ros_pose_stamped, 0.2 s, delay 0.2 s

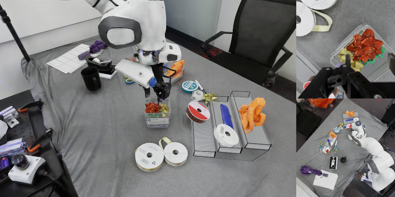R 564 -295 142, 1 0 -100, -17 99 0, 61. Camera 274 -721 606, 39 63 -67, 82 -57 -5
pose: {position: {x: 0.5637, y: -0.2948, z: 0.1418}, orientation: {x: -0.086, y: 0.996, z: 0.001, w: 0.003}}
gripper: {position: 0.0605}

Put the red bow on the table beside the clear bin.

pose: {position: {x: 0.5666, y: -0.2965, z: 0.1137}, orientation: {x: -0.085, y: 0.996, z: 0.001, w: 0.003}}
gripper: {position: 0.0612}
